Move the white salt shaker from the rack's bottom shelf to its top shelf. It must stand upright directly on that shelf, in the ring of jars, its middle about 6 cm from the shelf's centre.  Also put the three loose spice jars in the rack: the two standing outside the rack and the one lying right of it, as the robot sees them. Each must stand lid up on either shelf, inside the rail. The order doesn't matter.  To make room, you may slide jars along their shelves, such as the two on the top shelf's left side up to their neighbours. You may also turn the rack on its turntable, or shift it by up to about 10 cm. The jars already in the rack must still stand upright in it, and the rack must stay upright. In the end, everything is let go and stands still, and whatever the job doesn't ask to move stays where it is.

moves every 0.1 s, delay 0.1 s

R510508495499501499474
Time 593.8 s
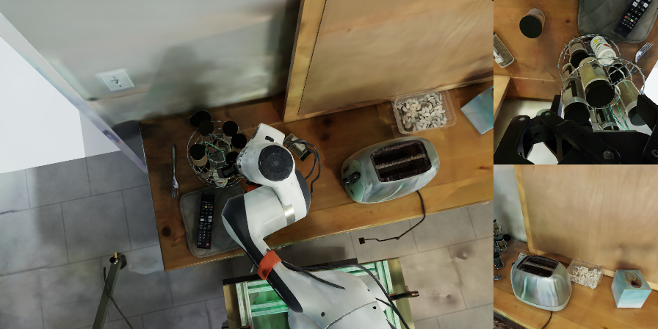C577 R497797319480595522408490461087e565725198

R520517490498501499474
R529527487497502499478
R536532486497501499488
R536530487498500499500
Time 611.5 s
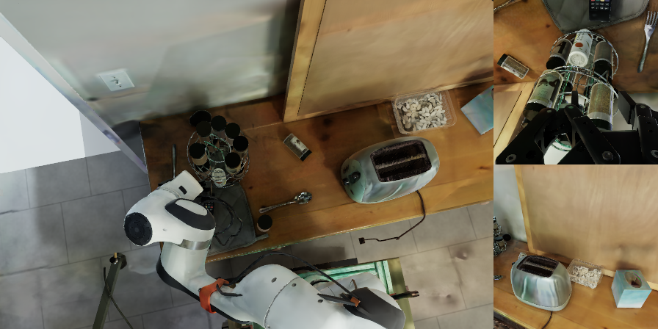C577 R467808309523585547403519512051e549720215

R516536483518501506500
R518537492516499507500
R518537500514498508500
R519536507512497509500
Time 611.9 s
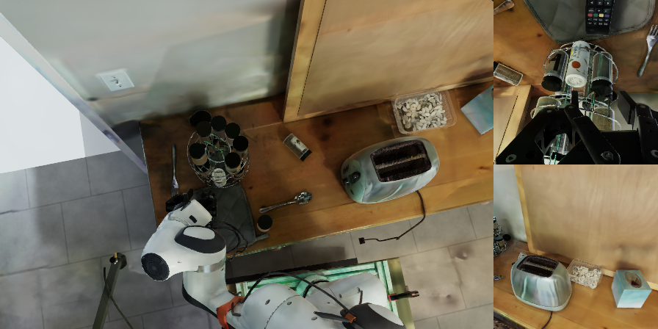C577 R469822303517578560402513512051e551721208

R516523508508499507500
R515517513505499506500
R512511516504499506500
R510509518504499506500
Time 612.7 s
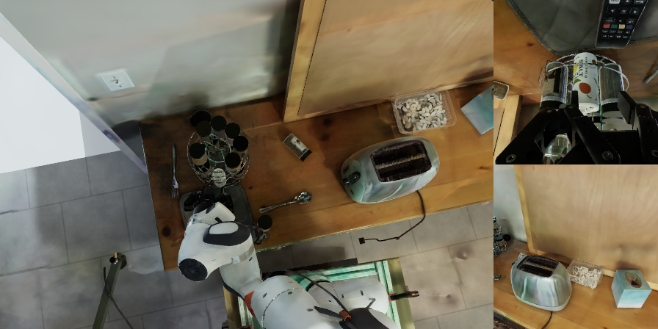C577 R477837309506574567400503505051e548722207

R503501509502501503500
R504501509502501503500
R505502509502501503500
R505502509502502503500
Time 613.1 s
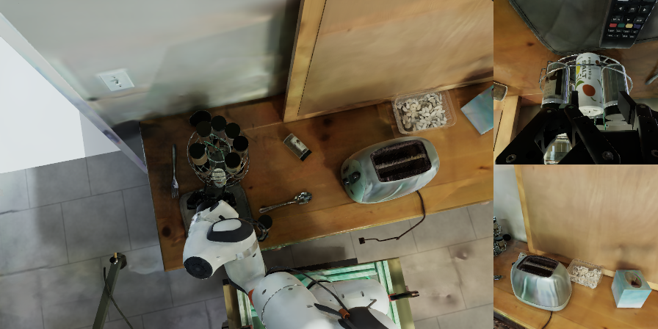C577 R478838311505574567400502504051e547722208

R504501508502502503500
R501499506502502503500
R500498505501502503500
R499497504501502502500
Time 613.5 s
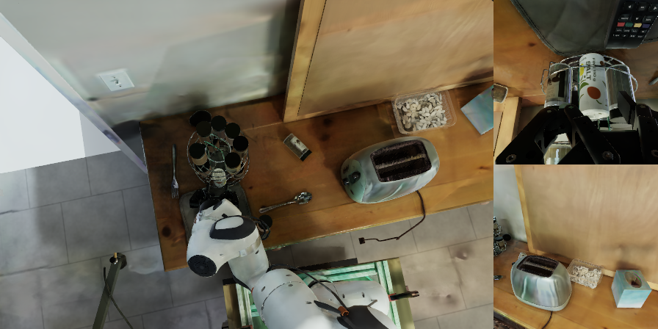C577 R479840312504574567400502504051e546722209

R499496504501502502500
R499496504502502502500
R499496504502502502500
R499496504
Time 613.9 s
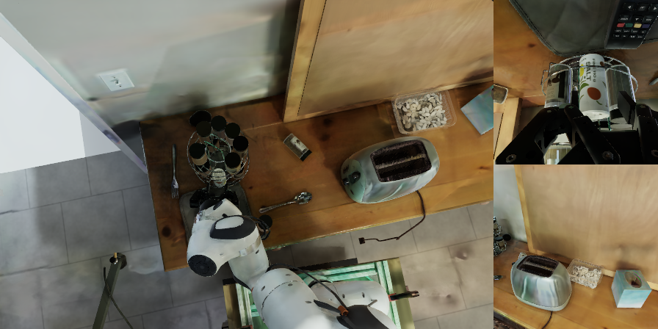C577 R479840312504574568400501505051e546722209

R499495503
R498495503
R498495502
R498496502
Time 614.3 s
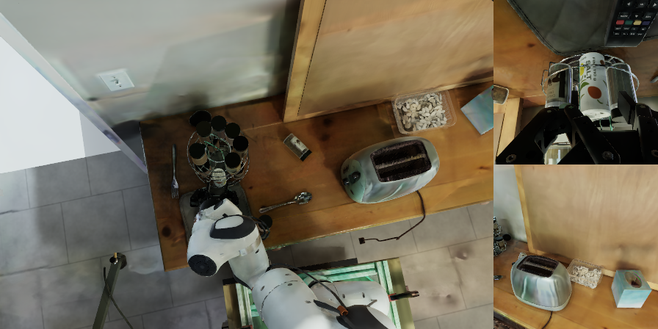C577 R479840313504573568400500506051e546722209

R499497501
hold
hold
hold
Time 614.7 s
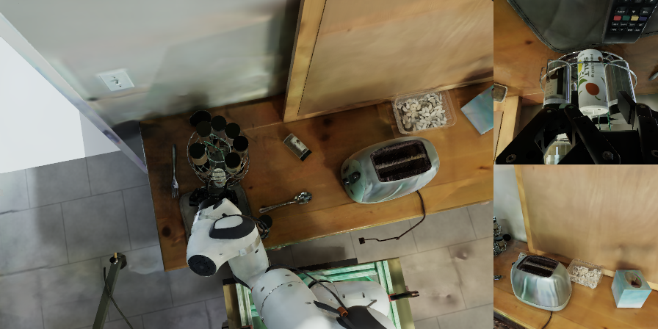C577 R479839313504573569400500506051e546722209

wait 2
R501503502
R502505504
R502507506
R500509507
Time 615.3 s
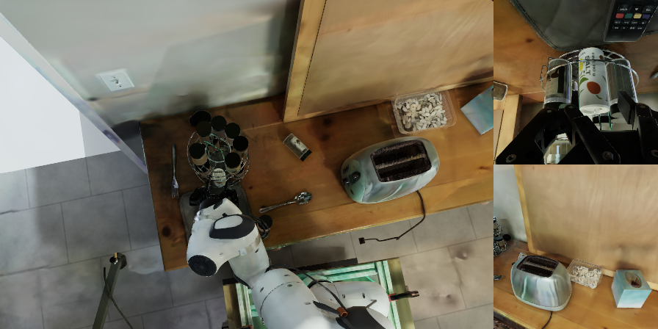C577 R480839314504572570400500506051e545722209

R498511506
R497510504
R496510505
R495510505
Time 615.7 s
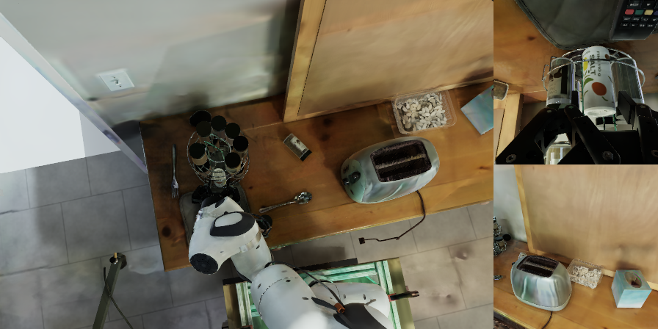C577 R481840316505571570400501506051e544722210

R495511506
R495512507
R495512507
R495510505
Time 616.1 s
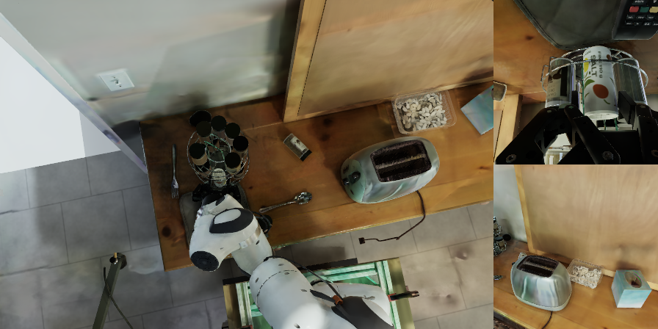C577 R481842317505571570400501506051e543721213

R495510505
R495510505
R496511506
R496512506
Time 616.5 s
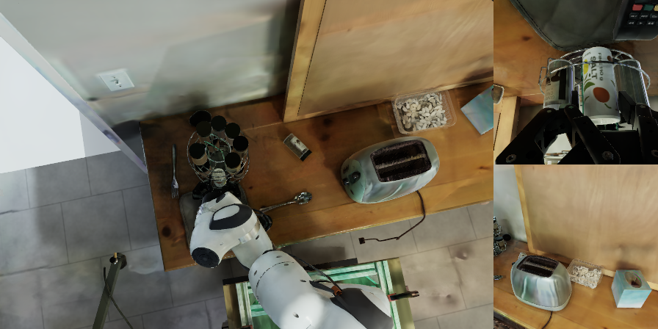C577 R480843319504571570400500506051e542721218

R496512506
R496512507
R497510505
R497507504
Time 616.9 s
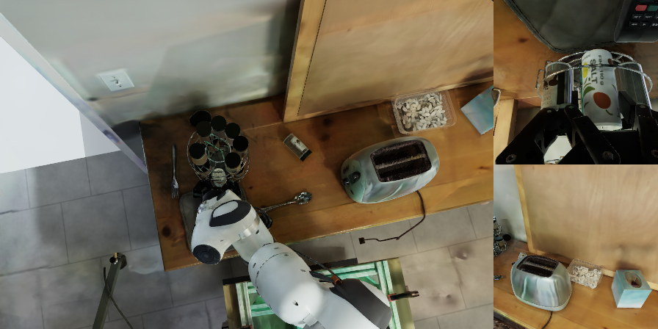C577 R480846321503572569400500505051e542721222

R497505502
R498504502
R498504502500501500460
R499504502500501500460
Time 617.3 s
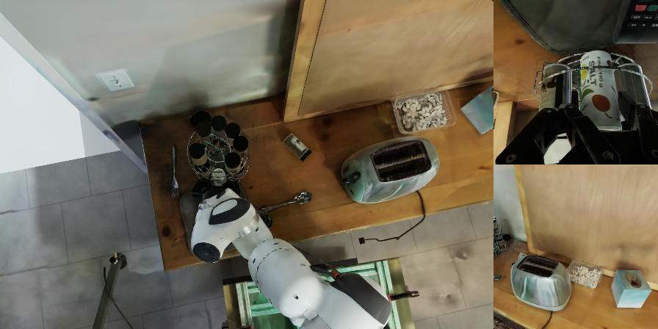C577 R480846321503572569400499505048e542720224

R499504501500501500460
R499503500499500500460
R499501498499500500460
R500498496499500500460
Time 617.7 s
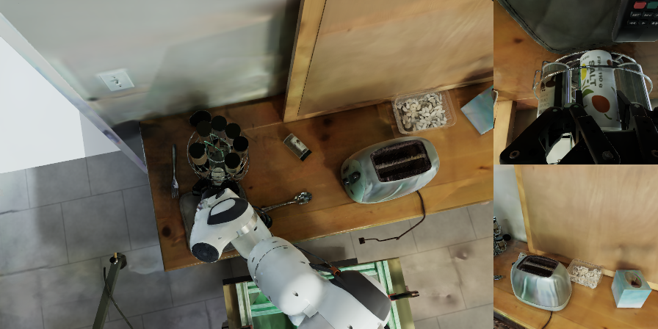C577 R479846322504572570400499506042e541720225

R501497496
R501494494501500500490
R501492492503500499490
R501491491503500499490
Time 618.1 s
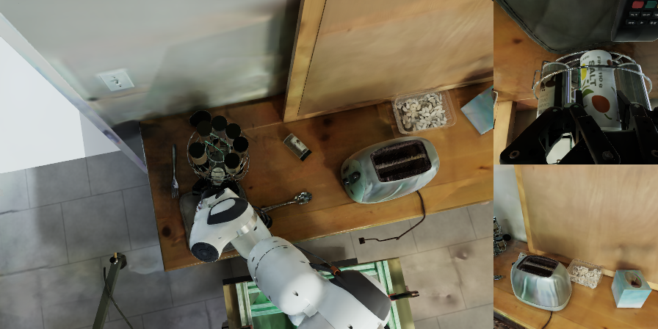C577 R479846322504572569400499506042e541720224

R501490491506500499490
R503488492509500499490
R505488492511501499490
R506488493513500499490
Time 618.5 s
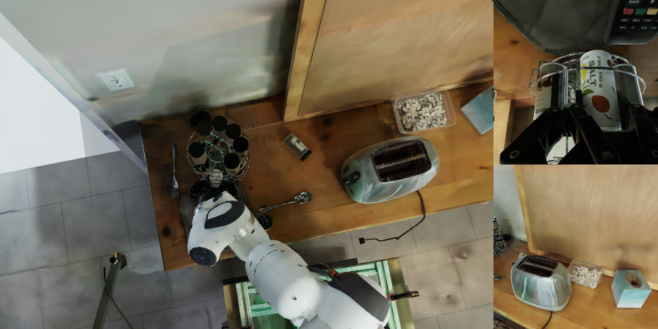C577 R478845320504569572400499506042e541721223

R506489493513500499490
R506490492514500499490
R506491492513500499490
R506492492513500499490
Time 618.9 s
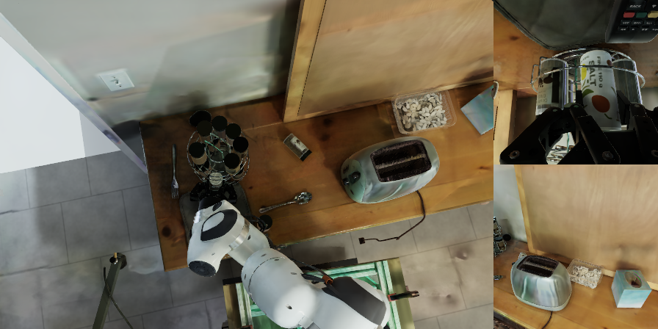C577 R478844319505560580400499506042e540721221

R505492492513499499490
R505493492512499499490
R505494493512499498490
R506496493511500498490
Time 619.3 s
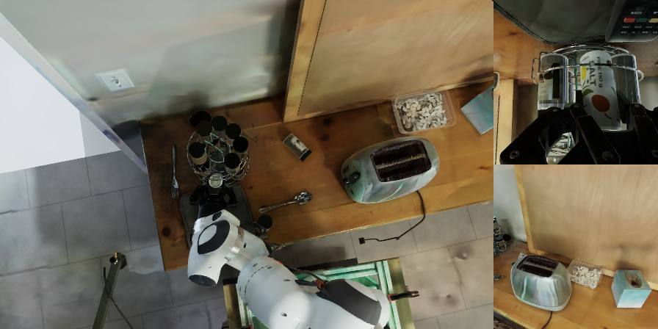C577 R478843318505552585400499506042e539721220

R506497494510500498490
R506499495509500499490
R506500496508500499490
R506500496507500499490
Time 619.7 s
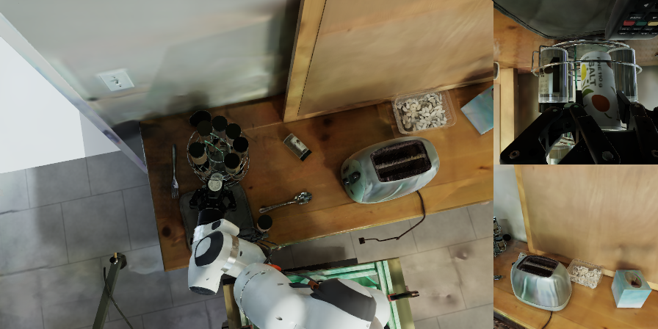C577 R478841317505542591400499506042e538721221

R507501496507500498490
R507501496506500498490e500499515
R507502497506500498490
R507502497505500498490
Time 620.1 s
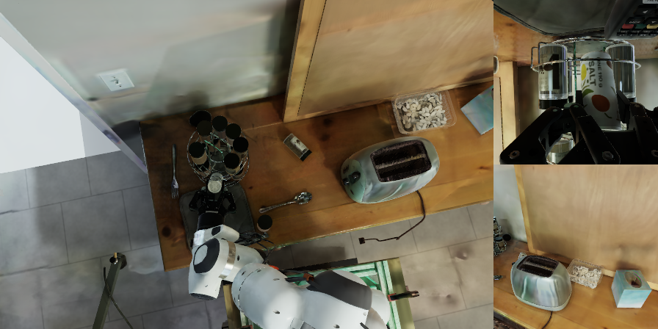C577 R478840316505535593400498506042e538721225

R507503496505500498490
R506502495505500498490
R506502494505500498490
R506502494505500498490
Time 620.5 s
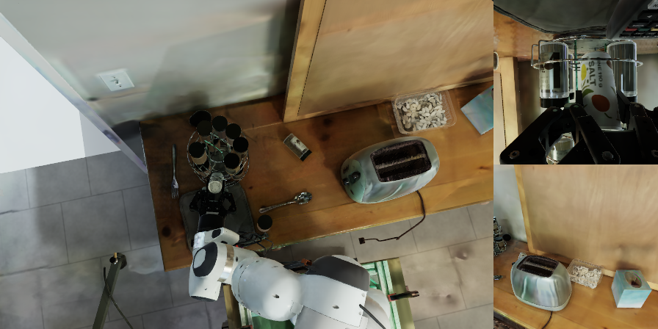C577 R478840316505531595400498506042e538721231

R506502495503500498490
R506503496
R506502497
R505500497
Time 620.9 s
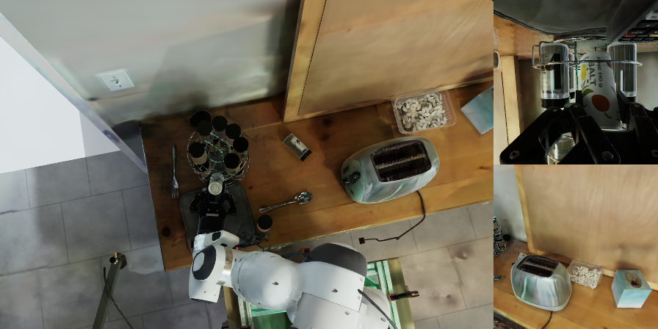C577 R478841315506529595400498507042e538722236

R505500497
R505500498
R504500498
R502500499
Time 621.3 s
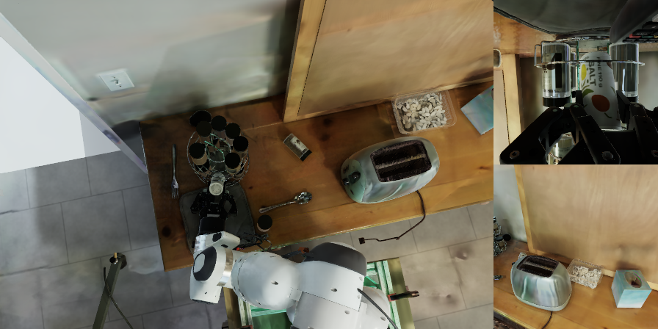C577 R479841315506528596400499506042e538722236

R502500499
hold
hold
hold
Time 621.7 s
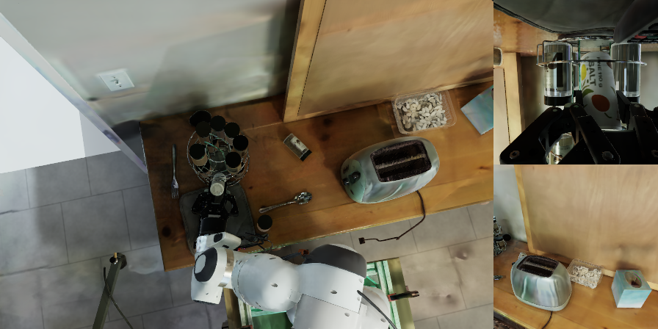C577 R480841315506528596400500506042e538722235

hold
hold
hold
hold
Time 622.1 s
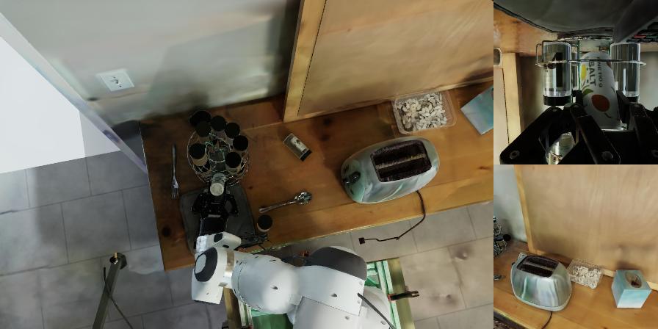C577 R479841315505528596400500506042e538721234

hold
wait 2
R500497500
R500493500499500501490
R499489498
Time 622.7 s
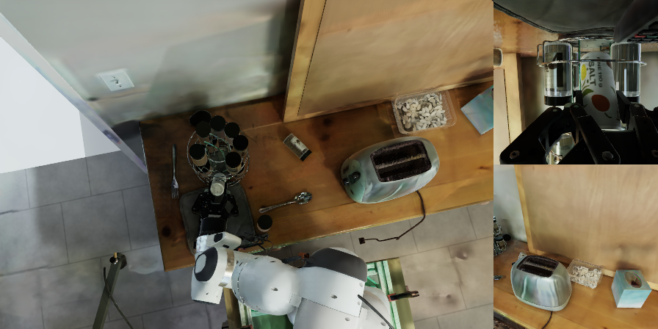C577 R480841315506529596400499507042e538721231

R498484497
R498479494
R500476493
R501473491502499498490
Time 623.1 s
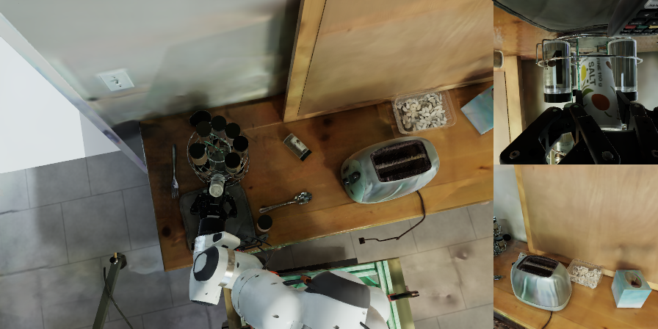C577 R478838313506532595400498507042e539722219

R503471490
R504468486501499498490
R505465484500499499490
R506458482498501500490
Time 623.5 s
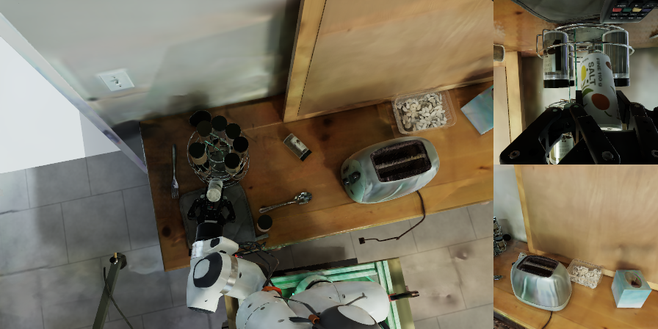C577 R477833308505534594400498506042e543723205

R506451481497504502490
R507439485493507504490
R508432489489510506490
R510431498486513505490
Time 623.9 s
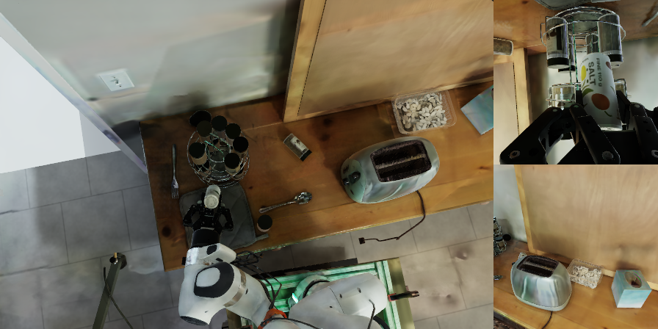C577 R477817300508543590401492513042e558727191

R511433506484515503490
R514448516482518499490
R515463523480519497490
R514486529481518495490
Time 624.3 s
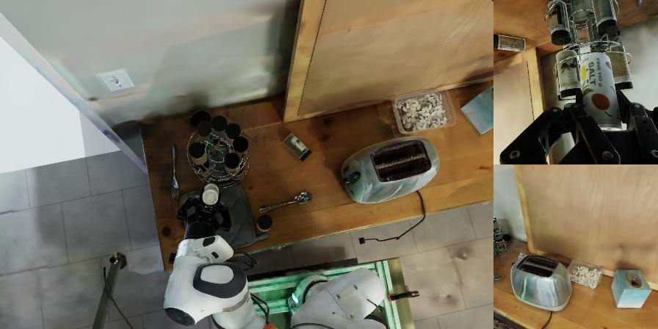C577 R478796301515557581405487527042e567729190

R512503531482516494490
R511514531484514494490
R510517529486512494490
R509514523489510494490
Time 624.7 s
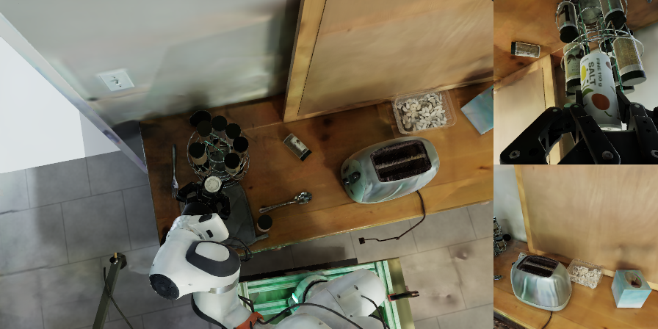C577 R479795306522566571408490538042e564725196

R509512519491508494490
R510511516493507494490
R511511515493507494490
R513512515493507494490
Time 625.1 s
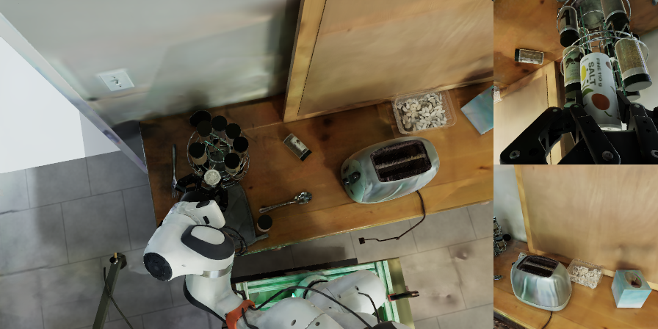C577 R479797310526571566410492543042e559723202

R513512515493507494490
R513511514494506494490
R512509512495505494490
R512508510495505494490
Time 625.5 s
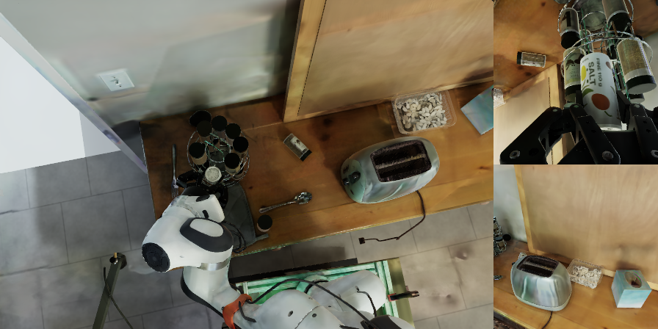C577 R479799312527572563411493546042e558722204

R512506508496504494490
R512506508496504494490
R510506507497503495490
R506504505497502496490
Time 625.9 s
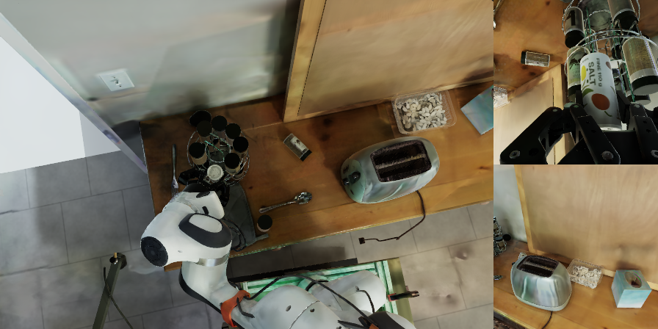C577 R482800314531573561412497548042e556722206

R502502503
hold
hold
R500498498
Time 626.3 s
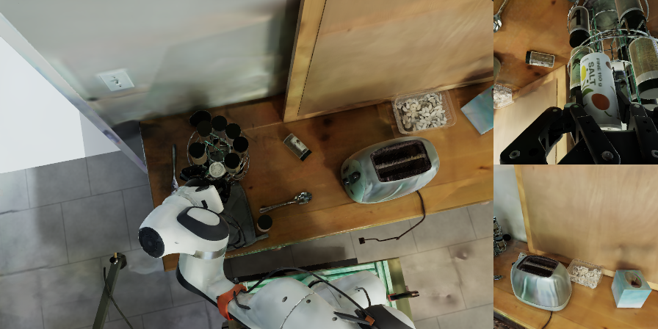C577 R482800315533574559413500549042e555721209

R501499498
R501499498
R502499499
R502499500
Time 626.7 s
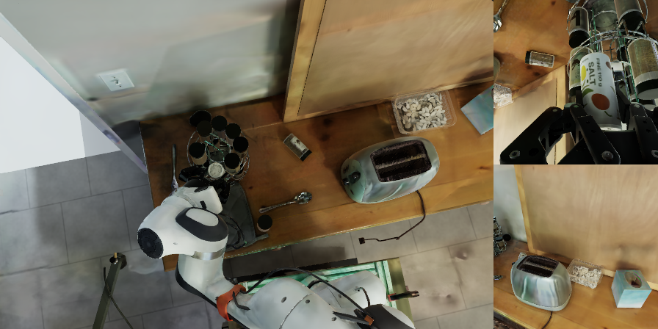C577 R482800315533574559413500549042e555721209

R503499500
R503499500
R503499500
R502500500
R502501500
R502502499
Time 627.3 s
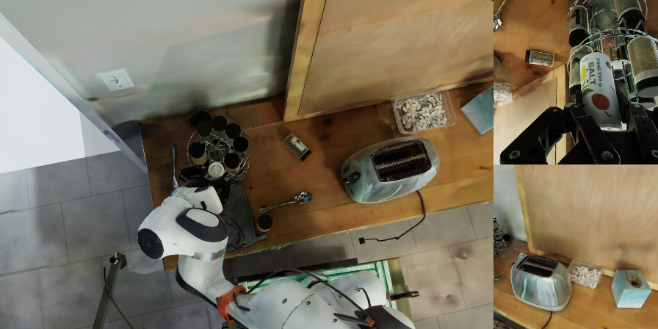C577 R482800315533573559413500549042e555721208

R502502499
hold
hold
hold
hold
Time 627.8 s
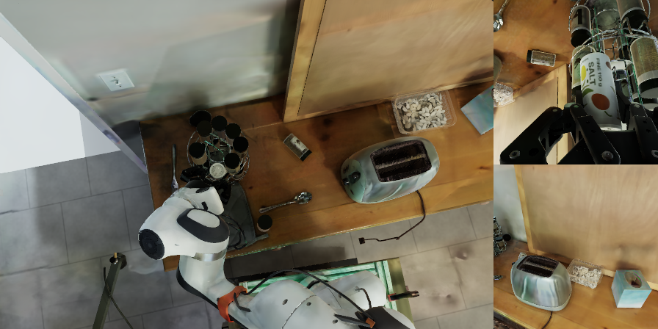C577 R483800314534573559413500549042e555721208

R498500501
R498500501
R497501503500501501490
R496501506499502502490
R496502507498502502490
R494502510498503502490
R492503511497503503490
R490503511496503503490
R489503512496503503490
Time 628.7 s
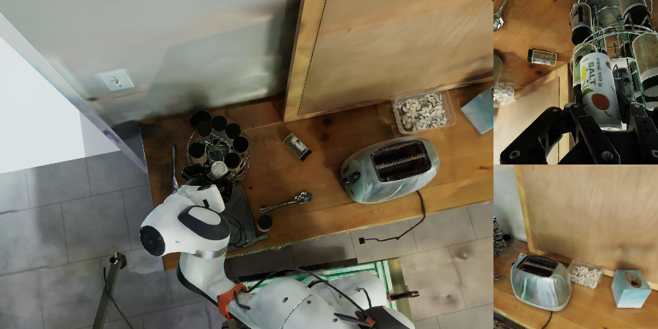C577 R484800316534574558414500551042e554721209

R488504512495504503490
R488504511495504503490
R489506510495504503490
R491509508495504503490
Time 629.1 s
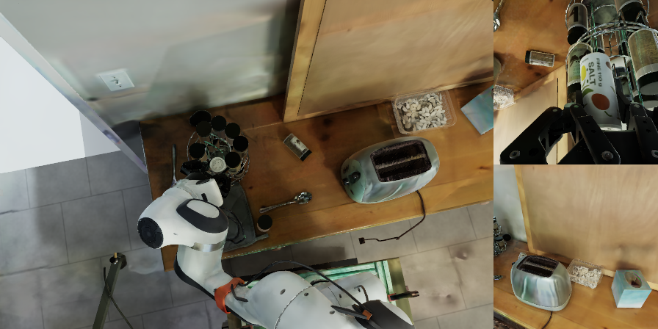C577 R482800319534575557415500552042e553721211

R492508506496503503490
R493509504497503502490
R493510503497503503490
R492508503498503503490
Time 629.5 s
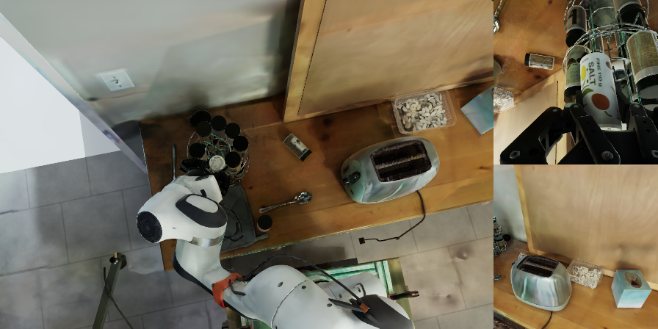C577 R482802319535576555415501553042e552720213

R492510503498502503490
R492511503498502503490
R493510503498502502490
R493512502498502502490
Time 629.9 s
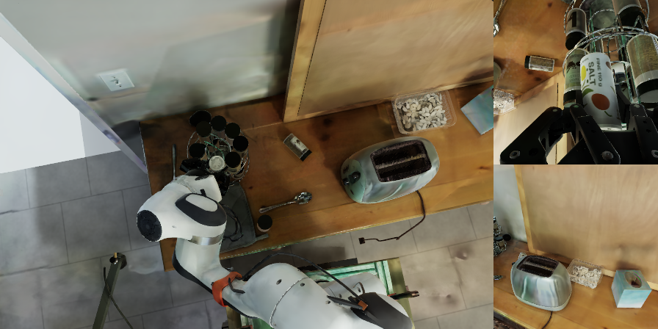C577 R482804320535576554415501553042e551720214

R494513502499502502490
R494512503
R494512502
R494513502
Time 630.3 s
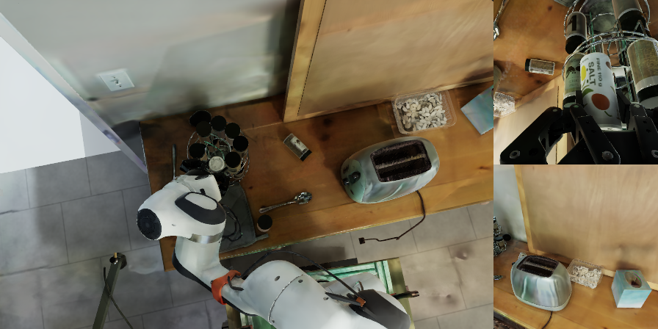C577 R482806320535577553416501554042e551720216

R495512502
R495513503
R496514503
R496513504
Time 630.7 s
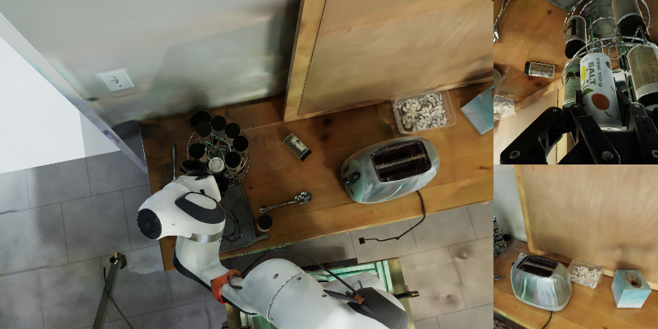C577 R481808319535577553416501554042e550720216

R496514503
R496514504
R496513503
R496513503
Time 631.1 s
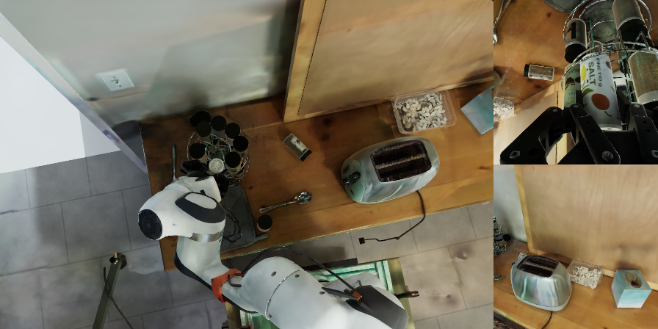C577 R481811319535577553416501554042e550720217

R496514503
R496513504
R496511504
R496508504
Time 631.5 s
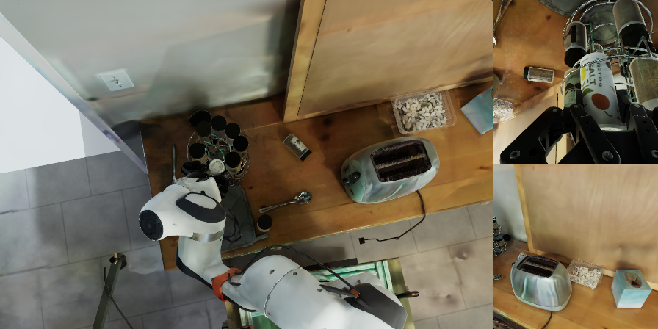C577 R481813319535577553416501554042e549720218

R496506503
R496505503
R496505502
R497504502
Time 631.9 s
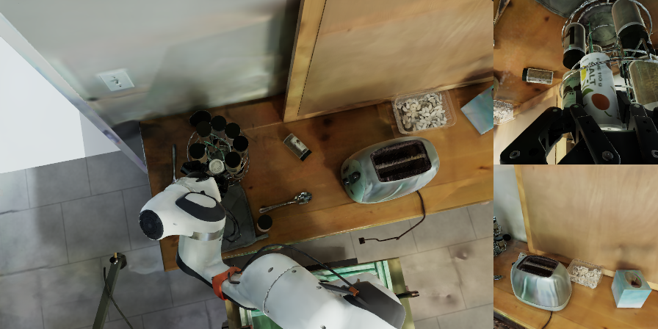C577 R481814320535577553416500554042e549720219

R498502501
R499501501
hold
hold
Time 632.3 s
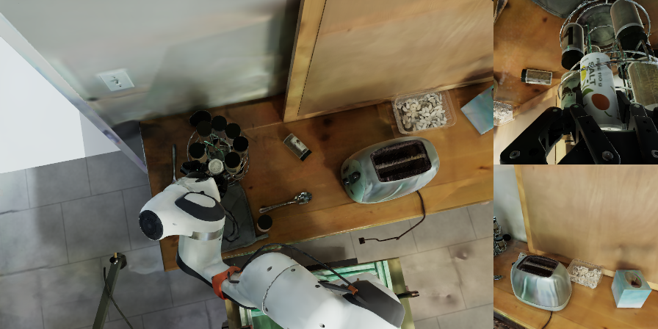C577 R480814320534577553416500554042e549720219

hold
hold
hold
hold
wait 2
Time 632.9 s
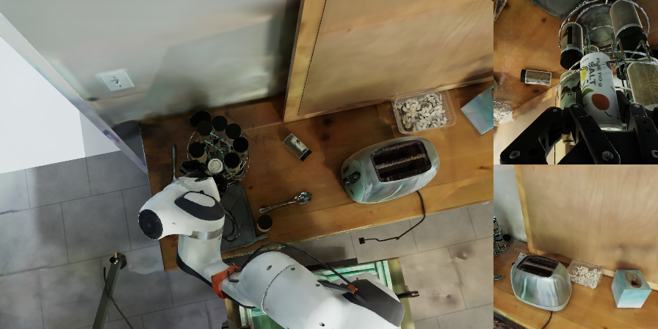C577 R480814320534578553416500554042e548720220

hold
hold
R501501500500500500514
R501501499500500500508
R499496496500500500508
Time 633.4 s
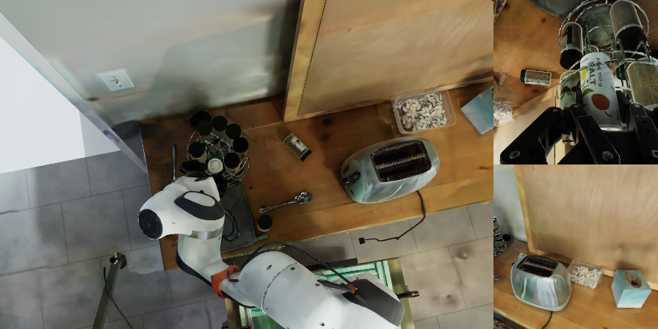C577 R480814320534578553416500554045e548720220

R497491493
R491477485
R486466478
R486463471495501503512
